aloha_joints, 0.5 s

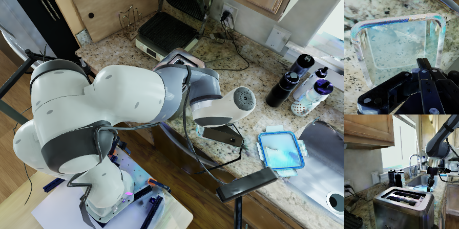R joints -12 -4 -15 -141 21 136 -67, 443 -175 136, 13 21 -97, -41 90 14, 0. Camera 40 -292 984, 34 29 -90, 64 -77 -1
[-0.208, -0.066, -0.258, -2.456, 0.374, 2.381, -1.164, 0.00]

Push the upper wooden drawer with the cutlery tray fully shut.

[-0.196, -0.030, -0.215, -2.569, 0.482, 2.555, -1.141, 0.00]
